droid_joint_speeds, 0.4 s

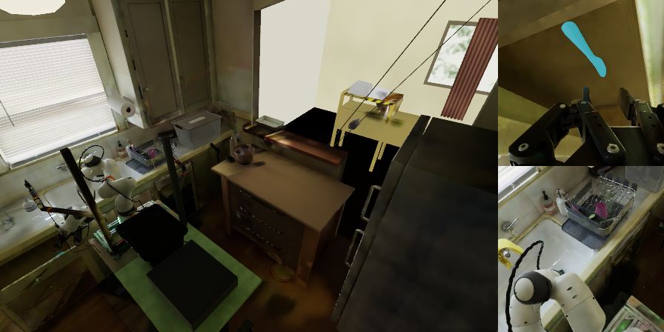R joints -15 76 67 -152 -150 116 90, 135 485 121, 33 59 -74, -90 43 -6, 35. Camera -1650 438 1621, 54 -62 -57, -75 -66 0

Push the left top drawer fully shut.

[0.93, 0.27, 0.03, 0.08, 0.23, -1.21, 1.09, 0.58]
